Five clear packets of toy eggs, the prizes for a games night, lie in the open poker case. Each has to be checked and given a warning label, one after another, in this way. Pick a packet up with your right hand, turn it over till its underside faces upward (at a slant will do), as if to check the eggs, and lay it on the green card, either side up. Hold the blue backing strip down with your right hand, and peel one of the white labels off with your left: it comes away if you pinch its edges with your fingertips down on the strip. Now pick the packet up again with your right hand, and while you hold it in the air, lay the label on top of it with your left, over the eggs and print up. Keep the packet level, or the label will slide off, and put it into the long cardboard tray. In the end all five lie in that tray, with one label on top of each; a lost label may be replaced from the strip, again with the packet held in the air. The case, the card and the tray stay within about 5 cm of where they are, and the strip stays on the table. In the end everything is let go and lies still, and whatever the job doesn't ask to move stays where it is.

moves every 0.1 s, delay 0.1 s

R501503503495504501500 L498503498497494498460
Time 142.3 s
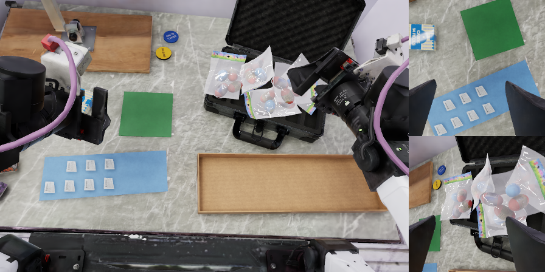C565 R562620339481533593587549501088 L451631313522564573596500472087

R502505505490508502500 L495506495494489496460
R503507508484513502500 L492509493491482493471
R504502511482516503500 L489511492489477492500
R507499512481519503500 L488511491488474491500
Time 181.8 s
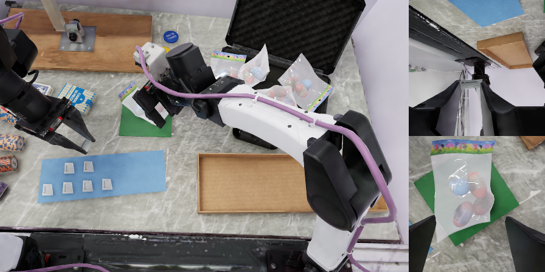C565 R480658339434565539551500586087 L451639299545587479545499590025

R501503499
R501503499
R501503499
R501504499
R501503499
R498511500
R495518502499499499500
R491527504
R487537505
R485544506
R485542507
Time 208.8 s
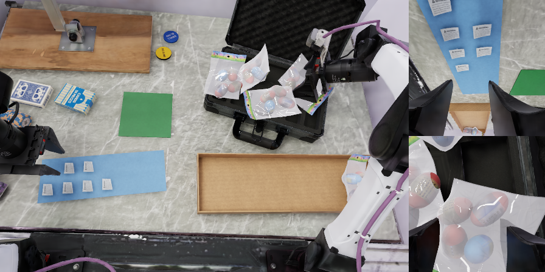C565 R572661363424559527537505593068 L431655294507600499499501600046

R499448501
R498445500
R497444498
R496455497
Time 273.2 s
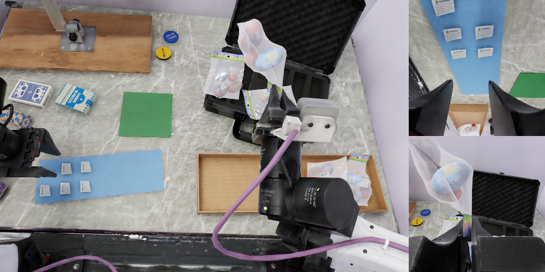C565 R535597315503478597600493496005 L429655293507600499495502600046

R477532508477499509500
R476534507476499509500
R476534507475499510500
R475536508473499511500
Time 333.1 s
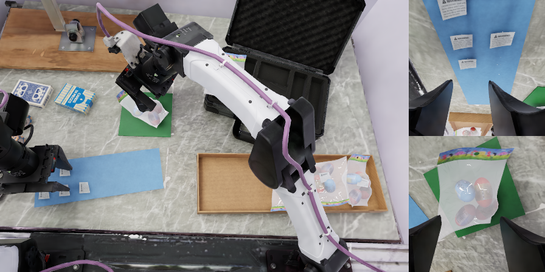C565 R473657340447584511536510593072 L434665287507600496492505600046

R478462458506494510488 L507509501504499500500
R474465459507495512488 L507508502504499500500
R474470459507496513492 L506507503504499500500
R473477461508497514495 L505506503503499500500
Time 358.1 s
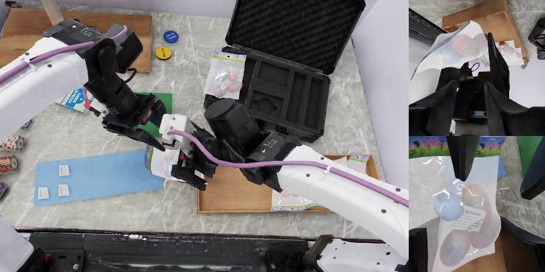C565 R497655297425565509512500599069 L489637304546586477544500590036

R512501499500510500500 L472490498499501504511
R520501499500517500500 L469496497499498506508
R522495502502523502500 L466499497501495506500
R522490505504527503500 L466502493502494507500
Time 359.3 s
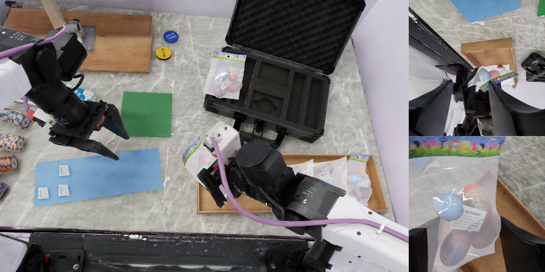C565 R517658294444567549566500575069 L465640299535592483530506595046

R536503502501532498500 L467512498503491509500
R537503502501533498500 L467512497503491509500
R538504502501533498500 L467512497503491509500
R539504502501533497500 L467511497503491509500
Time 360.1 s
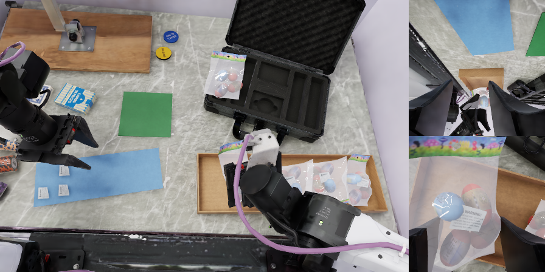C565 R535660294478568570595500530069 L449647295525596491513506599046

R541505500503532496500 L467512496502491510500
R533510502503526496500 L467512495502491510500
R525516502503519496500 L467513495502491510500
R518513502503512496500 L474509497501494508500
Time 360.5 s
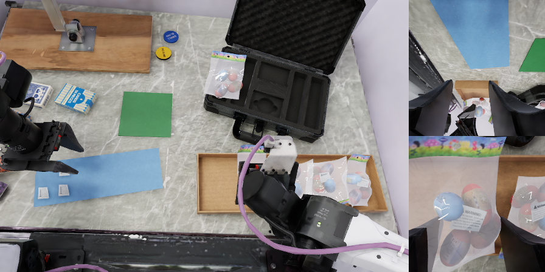C565 R543662293497569572600500505069 L442650293520598495504505600046

R514515502504507496500 L476508498501495507500
R507511505505505498500 L478508498501495507500
R505511506505504498500 L477509497501495507500
R503506507505503498500 L481506497501497506500
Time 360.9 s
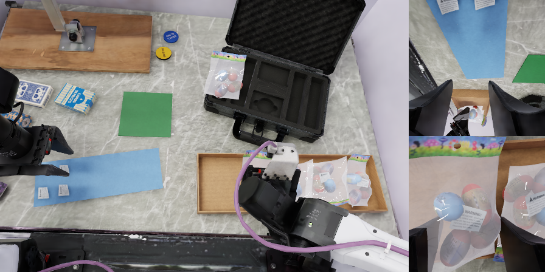C565 R547669291503570571600498499069 L436652292515599497497504600046

R502503507506502499500 L483504498501497505500
R502502507506502499500 L484505498501498505500
R503504507505502498500 L483506497500498505500
R503504507505502498500 L483506496500498505500
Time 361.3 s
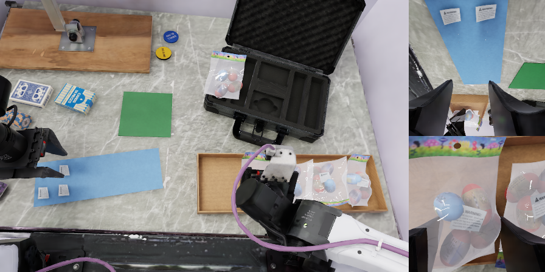C565 R546672292502570571600498498069 L433654292513599498493503600046

R503504507505502498500 L483505497500498505500
R503504506505502498500 L484505496500499505500
R503502506505502497500 L487503497500500505500
R503499506505502497500 L489503498500501504500
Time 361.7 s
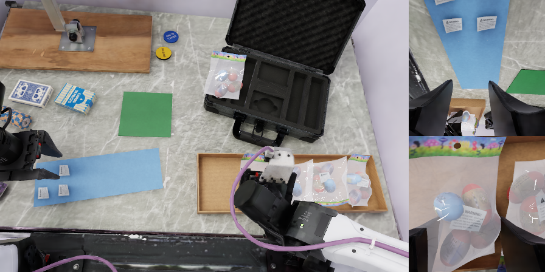C565 R546674292502570571600499498069 L431655291511599499490502599046

R503497506505502497500 L491502498500501504500
R504496506505502498500 L492502498500501503500
R505496506505502497500 L492502498500501503500
R505496505505502497500 L492502498500501503500
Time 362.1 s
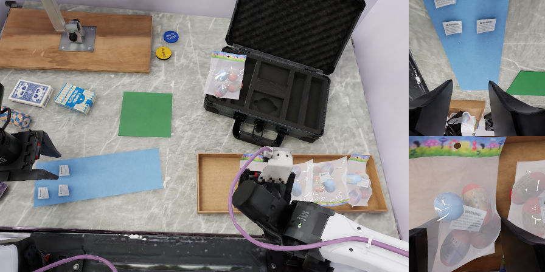C565 R546675292502570572600499498069 L430655291510599499490502599046

R505496505504502497500 L493501498
R503498503503502498500 L495501499
R502499502 L498500499
hold
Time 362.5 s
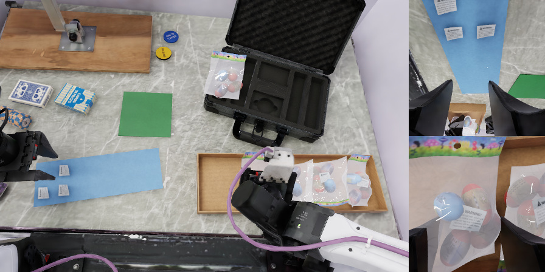C565 R547674293505567574600496497069 L428655291508600499491501600046

hold
hold
hold
R499500500499500501514
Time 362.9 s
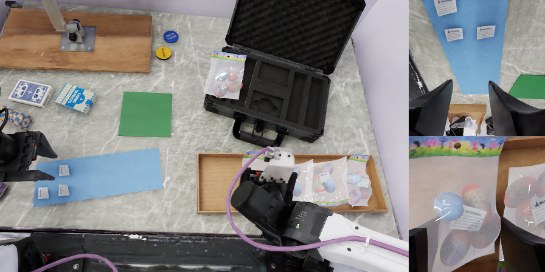C565 R547674293506566574600496496069 L428655291507600499491501600046

R499500500499499500511
R499500500499499500508
hold
hold
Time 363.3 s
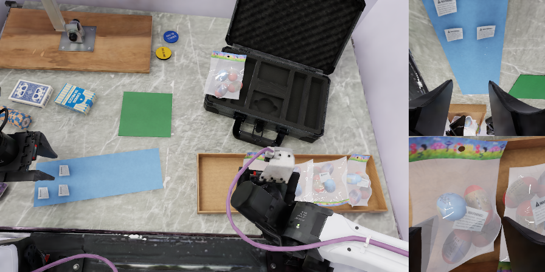C565 R547674293506566575600496496080 L428655291507600499491501600046

hold
R499492499
R499485499
R499473499
R499463499
R500461501
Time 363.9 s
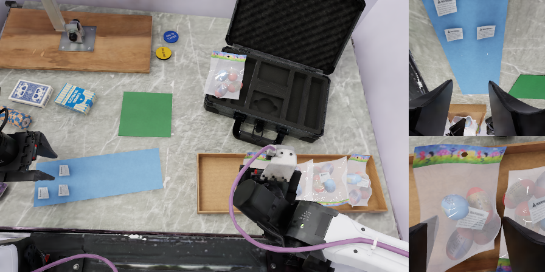C565 R546669294504566575600498496080 L428655291507600499491501600046

R502463502496499497500
R502474514493499496508
R498481525491498497508
R496490524490497497506
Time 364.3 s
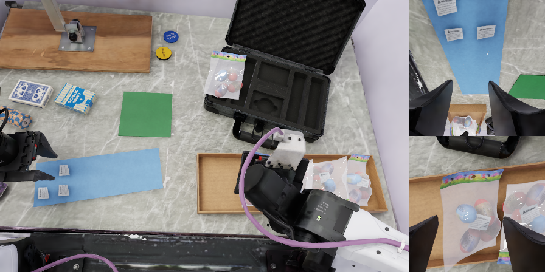C565 R546657298505565575600500493084 L428655291507600499491501600046

R488492528490494499500
R481491532491493501500
R476486541493493504500
R480488532495494505500
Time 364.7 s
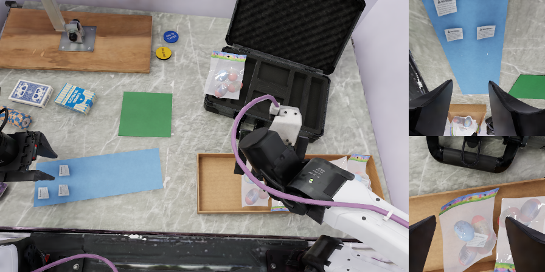C565 R546656307509573568600495492087 L428655291507600499491501600046

R479489532495494505500
R480488533494494505500
R478487542493495505500
R484490531495496504500
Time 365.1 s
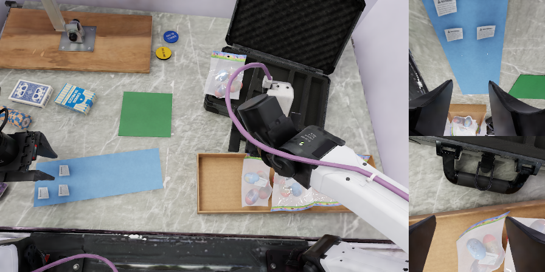C565 R541654318506577564600497494087 L428655291507600499491501600046

R484491528494495503500
R484491528493495503500
R482489538492495503500
R488492528493496503500
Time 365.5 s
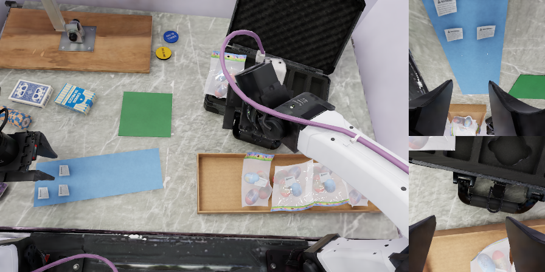C565 R537652330504579561600499495087 L428655291507600499491501600046

R489494524491496502500
R488494523490496502500
R485491533490496502500
R486493534490497502500
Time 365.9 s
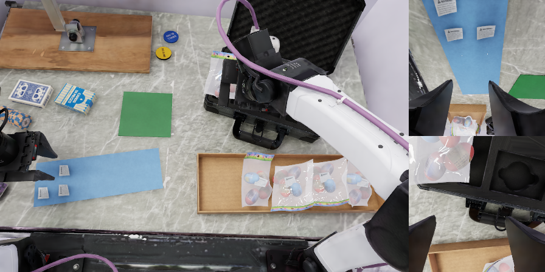C565 R534649341502582557600501496087 L428655291507600499491501600046

R489494527489496502500
R491495520489496502500
R493496512490496501500
R495497507491497501500
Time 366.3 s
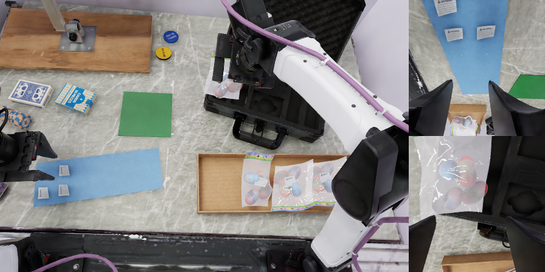C565 R530647354500585552600502496087 L428655291507600499491501600046

R495499504492497501500
R496499503493497501500
R497499503493498501500
R498499502494498501500
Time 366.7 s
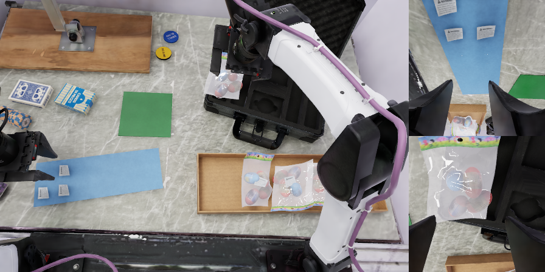C565 R529646358499587549600502497087 L428655291507600499491501600046

R497498503494498501500
R498499502494498501500
R497499502495498502500
R499500498495498502500
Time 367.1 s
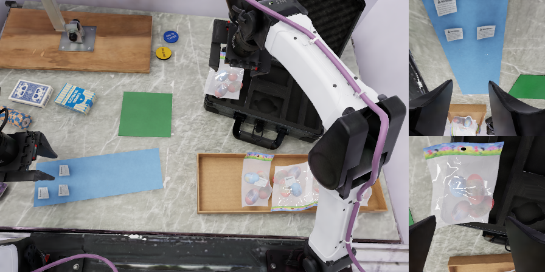C565 R528646361499588547600502497087 L428655291507600499491501600046

R500500495496498501500
R499499495496498501500
R498498497497498501500
R498498497497498502500
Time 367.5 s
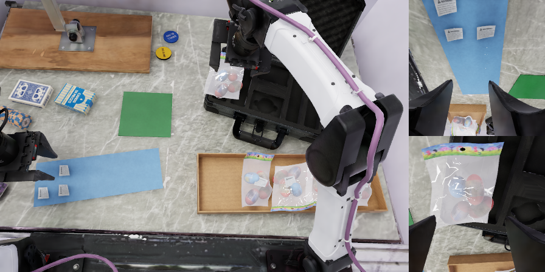C565 R528646361499589545600502497087 L428655291507600499491501600046

R498499497497498502500
R499500496498498501500
R500500498
hold
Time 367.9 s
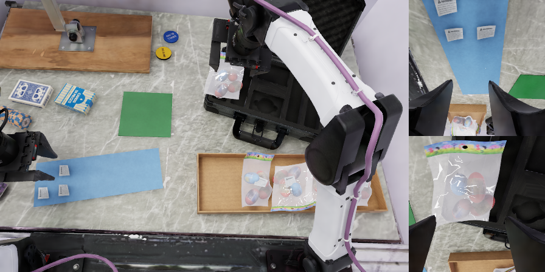C565 R528646360498590544600503498087 L428655291507600499491501600046

hold
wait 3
R498507501500501498500
R497515502499501495500
R496525503499501493500
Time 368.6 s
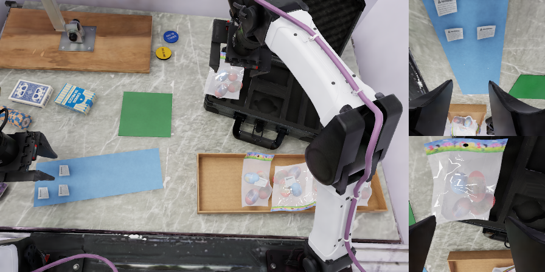C565 R528646360497590543600503499087 L428655291507600499491501600046

R497532504499502492500
R496533502501502494500
R496533502502501496500
R498532502503502498500
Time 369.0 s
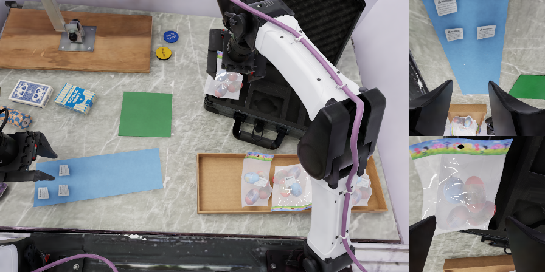C565 R528655360502592539600498499087 L428655291507600499491501600046

R498527504504502499500
R497517506505502499500
R497508506505502499500
R497502506505501500500
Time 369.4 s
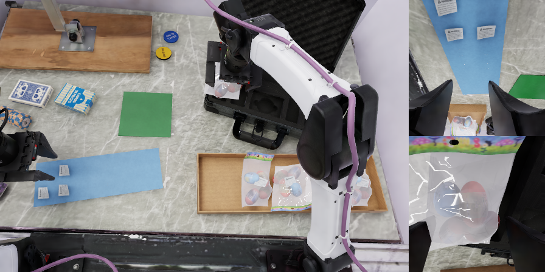C565 R528662359503592539600497499087 L428655291507600499491501600046

R497503503503501499500
R498503502503501499500
R499503500
R499504500502501499494
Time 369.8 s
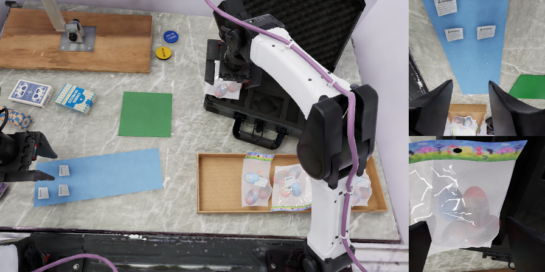C565 R528662361503591541600497499087 L428655291507600499491501600046

R498501499501501499494
R498497501501501500488
R499496501501501501488
R500496502501501501488
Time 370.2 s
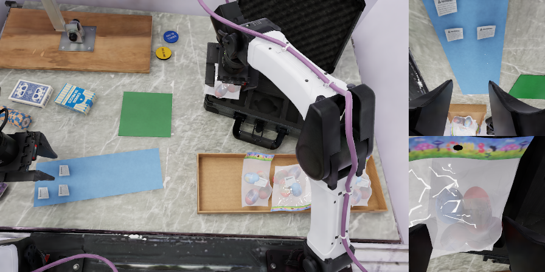C565 R527664360505591541600495499076 L428655291507600499491501600046

R499496502501501501488
R498497501501501502488
R498497501501500501488
R499497501501500501488
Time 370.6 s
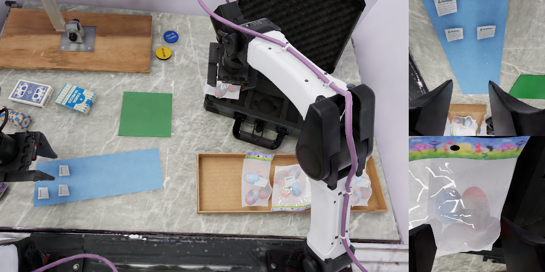C565 R528664360506591541600495498070 L428655291507600499491501600046

R499497501501500501494
R499497501501500501494
R499490501500500501494
R499484501500500501504
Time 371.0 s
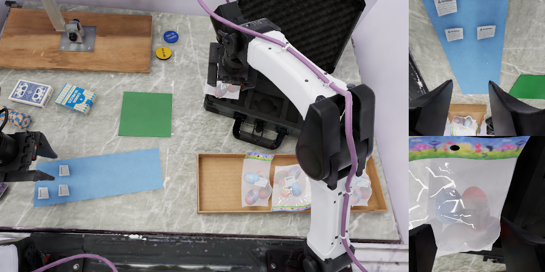C565 R528664360506591541600495497069 L428655291507600499491501600046

R499472501
R499462501
R501459497
R503462493497499499500
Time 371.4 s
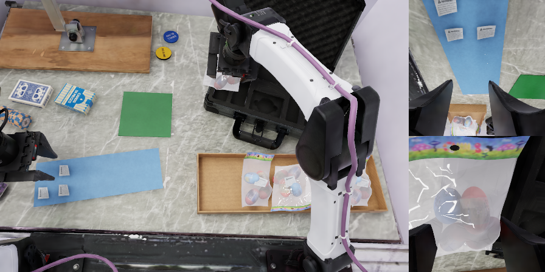C565 R526655363504589545600498497069 L428655291507600499491501600046

R505480489494499498500
R506496487492499497500
R507508487492499496500
R506511489492499496500
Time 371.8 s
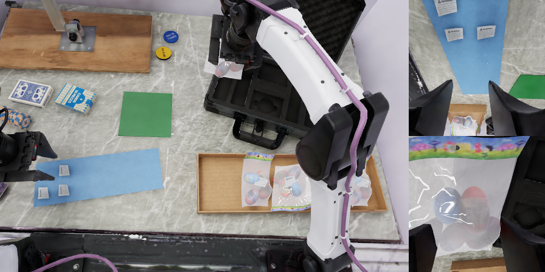C565 R526645363503588547600499497069 L428655291507600499491501600046

R504511492494499497500
R504510493494499497500
R502509495495499498500
R501507497497499499500
